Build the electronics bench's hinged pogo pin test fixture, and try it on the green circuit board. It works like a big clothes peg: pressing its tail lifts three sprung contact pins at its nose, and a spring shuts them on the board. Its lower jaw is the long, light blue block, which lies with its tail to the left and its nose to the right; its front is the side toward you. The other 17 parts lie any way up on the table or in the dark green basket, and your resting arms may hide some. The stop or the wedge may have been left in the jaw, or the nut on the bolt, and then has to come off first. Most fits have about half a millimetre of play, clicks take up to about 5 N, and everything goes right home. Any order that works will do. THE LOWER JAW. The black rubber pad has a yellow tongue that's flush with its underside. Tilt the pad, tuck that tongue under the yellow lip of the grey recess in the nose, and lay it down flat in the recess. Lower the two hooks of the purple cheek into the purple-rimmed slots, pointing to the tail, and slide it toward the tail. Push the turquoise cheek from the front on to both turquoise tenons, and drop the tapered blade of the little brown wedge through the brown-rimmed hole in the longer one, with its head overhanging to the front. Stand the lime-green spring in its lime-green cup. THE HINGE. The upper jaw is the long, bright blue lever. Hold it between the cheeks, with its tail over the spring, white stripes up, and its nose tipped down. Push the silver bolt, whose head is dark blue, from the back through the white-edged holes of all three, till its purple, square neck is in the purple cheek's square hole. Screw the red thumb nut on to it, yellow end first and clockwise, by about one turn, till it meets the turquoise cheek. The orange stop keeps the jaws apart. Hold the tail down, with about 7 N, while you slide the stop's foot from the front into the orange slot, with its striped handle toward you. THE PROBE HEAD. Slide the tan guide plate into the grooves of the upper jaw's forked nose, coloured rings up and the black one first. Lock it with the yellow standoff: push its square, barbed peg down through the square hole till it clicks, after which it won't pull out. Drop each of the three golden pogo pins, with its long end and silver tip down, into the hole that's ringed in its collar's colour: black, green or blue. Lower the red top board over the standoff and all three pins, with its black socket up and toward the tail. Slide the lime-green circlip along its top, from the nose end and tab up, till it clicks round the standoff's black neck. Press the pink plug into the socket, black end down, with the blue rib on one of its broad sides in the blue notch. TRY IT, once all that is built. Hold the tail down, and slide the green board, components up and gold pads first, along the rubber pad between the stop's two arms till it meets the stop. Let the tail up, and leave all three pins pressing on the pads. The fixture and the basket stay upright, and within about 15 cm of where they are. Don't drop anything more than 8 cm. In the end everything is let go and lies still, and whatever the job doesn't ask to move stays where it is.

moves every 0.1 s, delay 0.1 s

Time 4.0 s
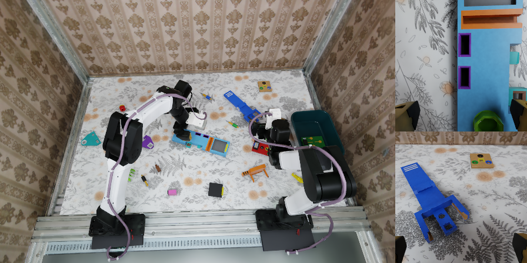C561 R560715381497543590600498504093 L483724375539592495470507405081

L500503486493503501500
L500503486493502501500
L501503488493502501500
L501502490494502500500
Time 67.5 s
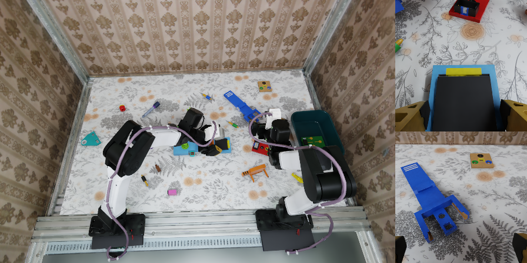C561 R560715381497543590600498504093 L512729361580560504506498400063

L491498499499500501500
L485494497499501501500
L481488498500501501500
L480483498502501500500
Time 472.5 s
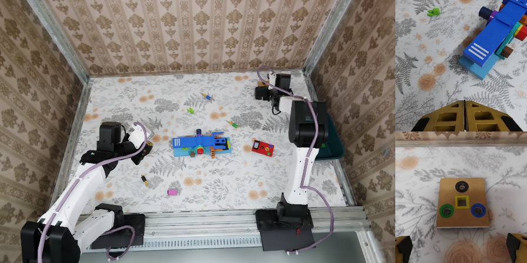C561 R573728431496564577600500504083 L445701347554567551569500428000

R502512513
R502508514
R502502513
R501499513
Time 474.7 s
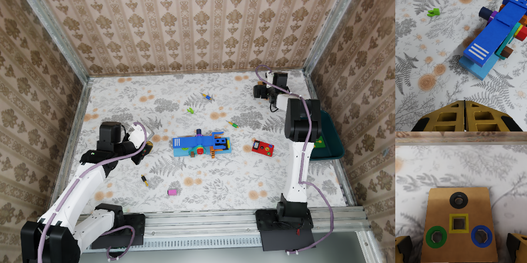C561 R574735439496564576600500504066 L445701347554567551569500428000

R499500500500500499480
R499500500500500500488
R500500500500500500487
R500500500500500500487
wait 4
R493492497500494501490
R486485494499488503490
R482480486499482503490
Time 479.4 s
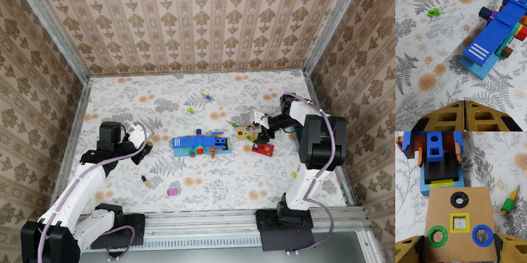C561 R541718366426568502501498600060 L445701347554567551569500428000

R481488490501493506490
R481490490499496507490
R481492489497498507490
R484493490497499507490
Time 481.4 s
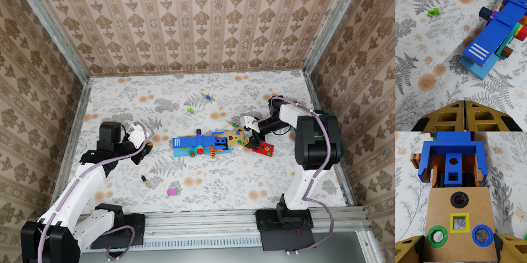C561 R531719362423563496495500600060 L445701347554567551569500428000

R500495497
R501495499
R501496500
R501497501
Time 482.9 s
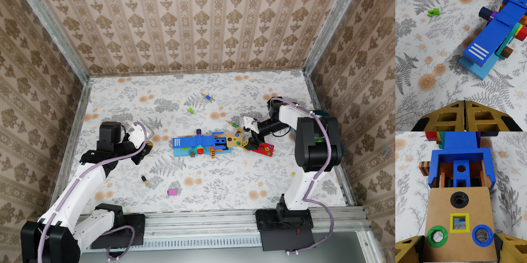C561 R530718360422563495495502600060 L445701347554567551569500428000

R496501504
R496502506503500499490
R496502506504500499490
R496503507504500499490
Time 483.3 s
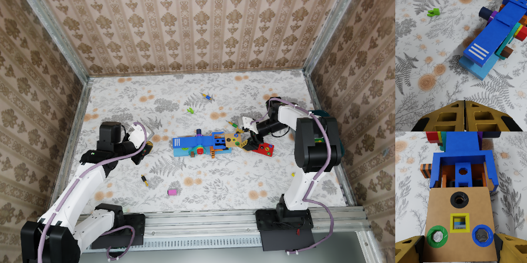C561 R529718360422563494495503600060 L445701347554567551569500428000

R497504507504500499490
R496505506503500499490
R496506505
R496505504503499499490
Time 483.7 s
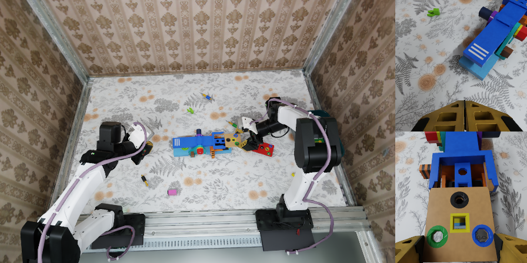C561 R529719360422563495496503600060 L445701347554567551569500428000

R496504505503499499490
R495503504503499499490
R495503505
R495503504
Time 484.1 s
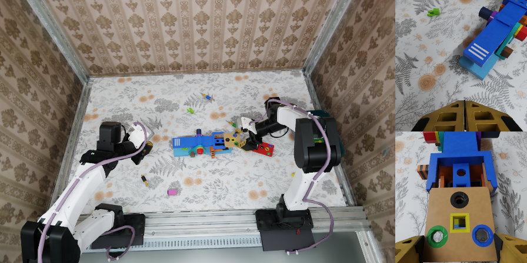C561 R528719360422563495496502600060 L445701347554567551569500428000

R495503504
R495503503
R495503503
R495503503
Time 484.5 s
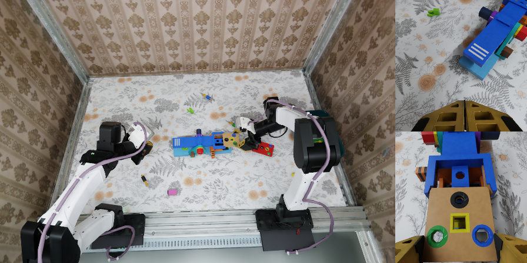C561 R527719361422563496496502600060 L445701347554567551569500428000

R495503502
R494502502
R494502501
R495502501
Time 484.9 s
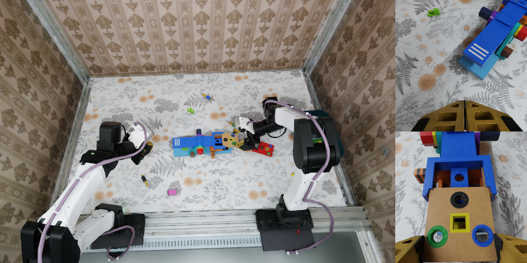C561 R526719361422563496496502600060 L445701347554567551569500428000

R497502501
R497502502
R497502501
R498502501
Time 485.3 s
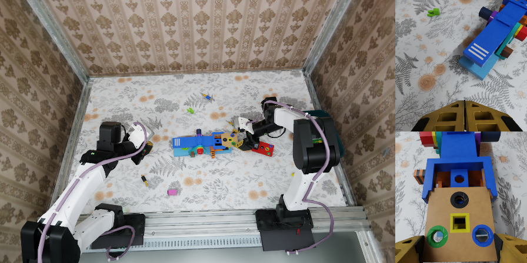C561 R525719361422563496496501600060 L445701347554567551569500428000

R499502501
hold
R501501501
R501501501
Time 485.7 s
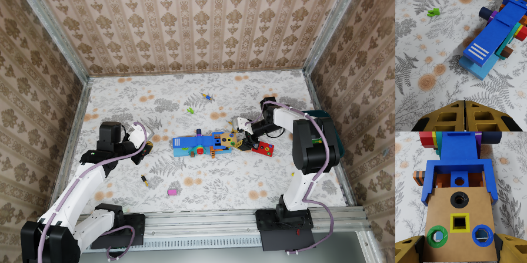C561 R524719361422563496495501600060 L445701347554567551569500428000

R501501501
R501501501
R501501501
R501501501
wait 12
R499501502500500500508
R497500502501501500500
R495500502
R494500502
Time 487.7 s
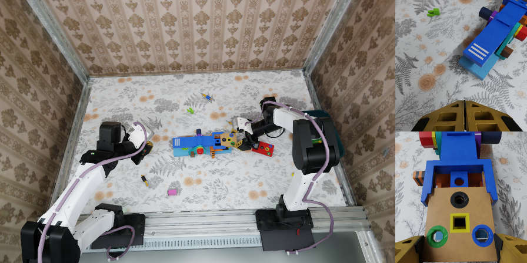C561 R524719361423563496496501600060 L445701347554567551569500428000

R493501501
R493501500
R493501501
R493501501
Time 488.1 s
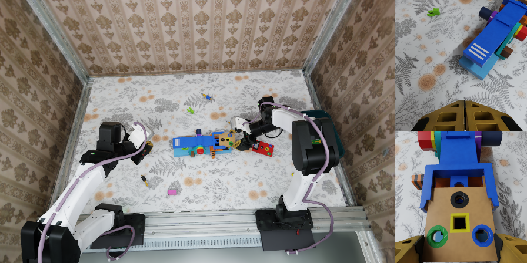C561 R522719361423564496496501600060 L445701347554567551569500428000

R493501501
R493501501
R492501501
R492501501
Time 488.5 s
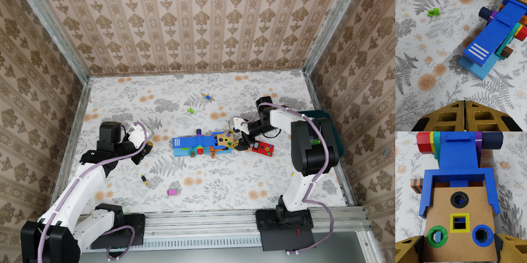C561 R521719361423564496496501600060 L445701347554567551569500428000

R492501500
R493501499
R492499498500500501500
R491498498500499502500
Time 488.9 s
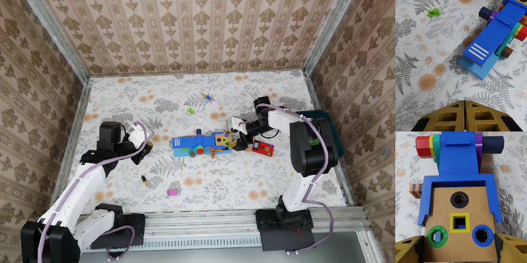C561 R518719360423564497496500600060 L445701347554567551569500428000

R492497497500499503500
R495497498499499503500
R495497497499499503500
R495498497499499503500
R495497498499499503500
R495497498499499503500
R495497498499499503500
R495497498500499503500
R495497498
R495498498
R496498498
R496498498
R496498498
R499499500500500501490
R502499501500501499490
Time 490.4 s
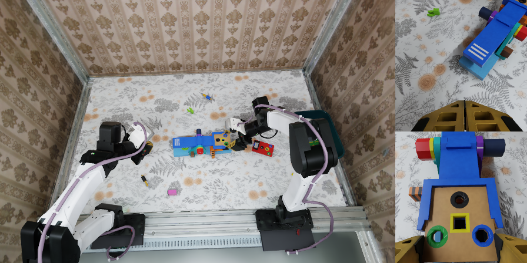C561 R518719360423564497496500600060 L445701347554567551569500428000

R502499501500501499514
R502499501500501500512
R502499501500501500508
R505500503
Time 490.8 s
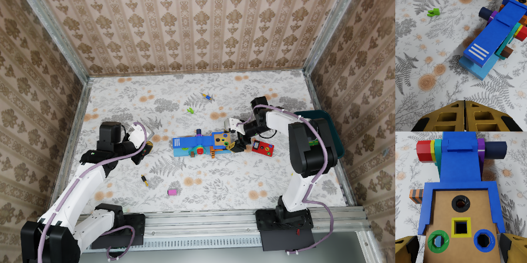C561 R517719360423564496495500600071 L445701347554567551569500428000

R512495499499501499500
R518491495497500499500
R522486499499500499500
R525482504502501499500
R520483506503501499500
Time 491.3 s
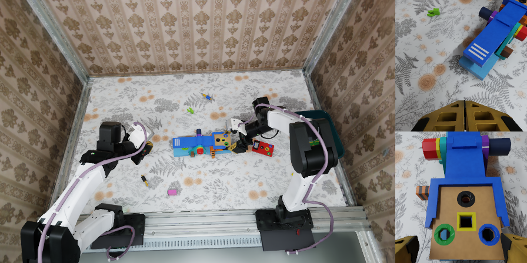C561 R520718359423564495495502600071 L445701347554567551569500428000

R514486505503500500500
R510490503
R509492504
R509492504
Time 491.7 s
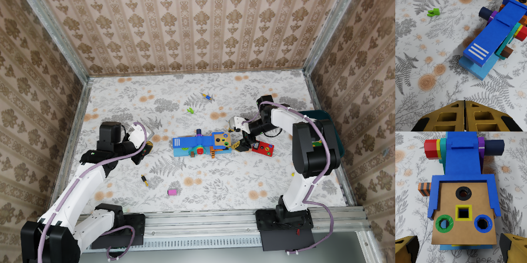C561 R521716359423563495494501600071 L445701347554567551569500428000

R509492505
R508494504
R505496502
R502498500
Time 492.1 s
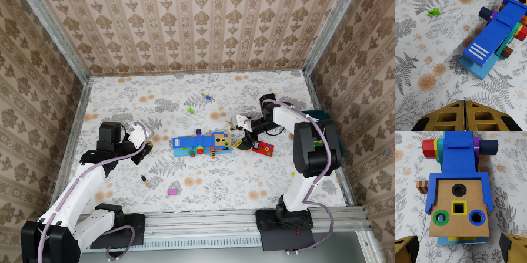C561 R523715361423563496495500600071 L445701347554567551569500428000

hold
hold
hold
hold
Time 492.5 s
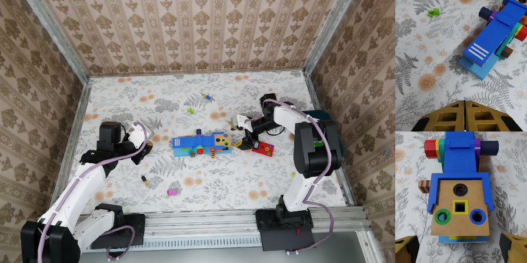C561 R523715361423563496495500600071 L445701347554567551569500428000

hold
R510497489497499499473
R519493478494498499473
R520492475494497499486
R526493480495500498500
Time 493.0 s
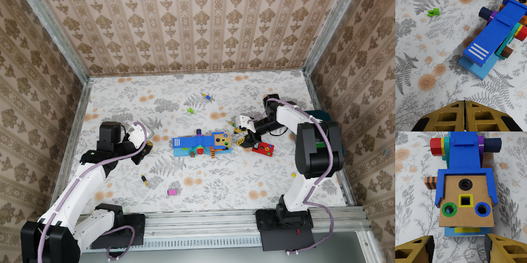C561 R528713358423564495495502600045 L445701347554567551569500428000

R530495485497503498500
R531497488494509496500
R527500489491513495500
R517504485486515494500
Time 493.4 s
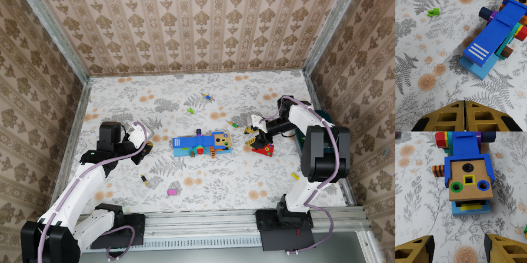C561 R538709357424564501503501600045 L445701347554567551569500428000

R512508482480517495500
R511511481476520495500
R512511483476522495500
R512511483475523495500
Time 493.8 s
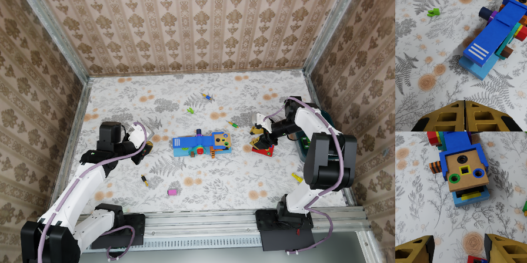C561 R541708355426568505519513597045 L445701347554567551569500428000

R512511483476524495500
R513511484476524496500
R513512484476525496500
R513512485477525496500
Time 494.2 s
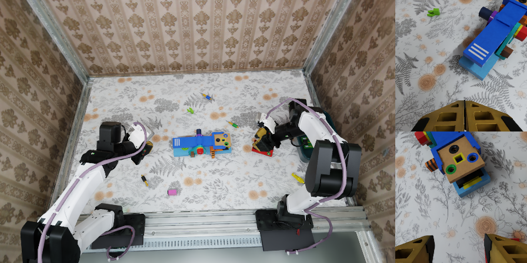C561 R545707352430571509540528587045 L445701347554567551569500428000

R512512485477525496500
R513512485477525496500
R513512486478525497500
R513512485478525497500
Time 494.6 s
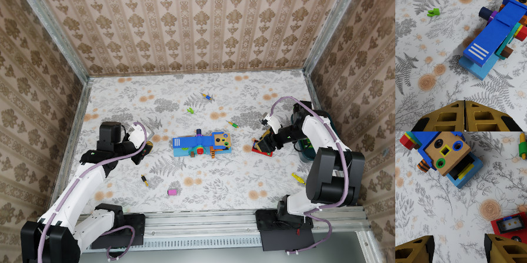C561 R548707350434574513558539571045 L445701347554567551569500428000

R513512484478525497500
R513512485478525497500
R513513484478526497500
R513513484478526498500
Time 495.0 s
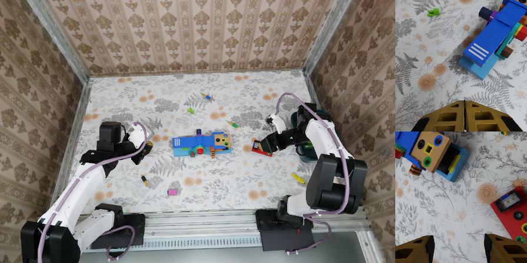C561 R552707348439577516573547550045 L445701347554567551569500428000

R513513483479526498500
R514513484479526498500
R513513484479526498500
R513513484480526498500
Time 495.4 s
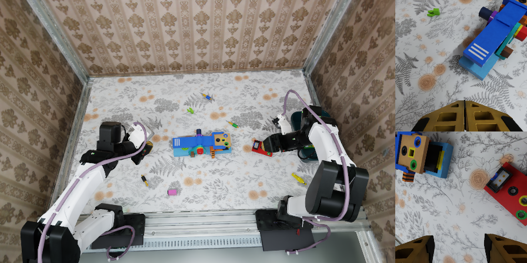C561 R555707345443580519582552525045 L445701347554567551569500428000

R513514484480527499500
R514514484480527499500
R514514484480527499500
R513513484481527499500
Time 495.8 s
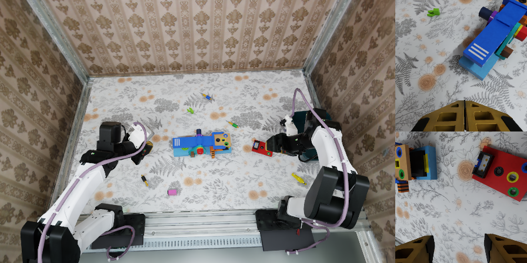C561 R559708343448583521584554498045 L445701347554567551569500428000

R513513484481527499500
R513513484481527499500
R514514485481527499500
R513514484481527499500
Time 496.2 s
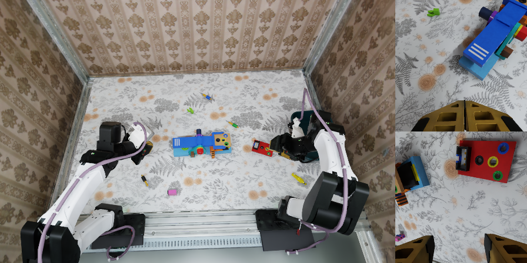C561 R563708340453585523581552472045 L445701347554567551569500428000

R513514484482527499500
R513514484482527499500
R514514484482528499500
R514514484482528499500
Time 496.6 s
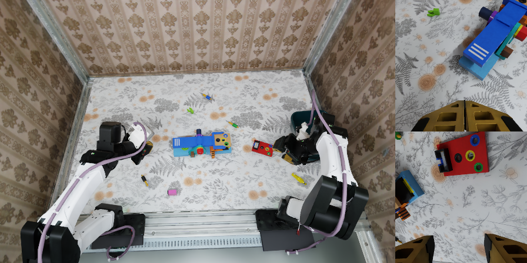C561 R566708338458587523571548448045 L445701347554567551569500428000

R514514484483528499500
R514514484483528499500
R514515484483528499500
R514515484483528499500
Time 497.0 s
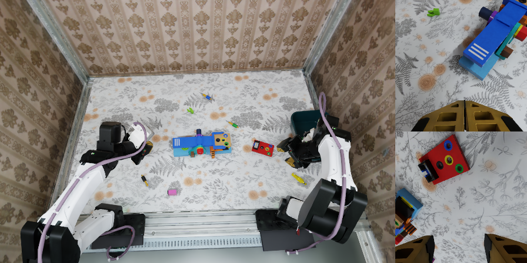C561 R569709336463590524555542428045 L445701347554567551569500428000

R513515483483529500500
R513514483484529500500
R513514483484529499500
R513514484484529499500
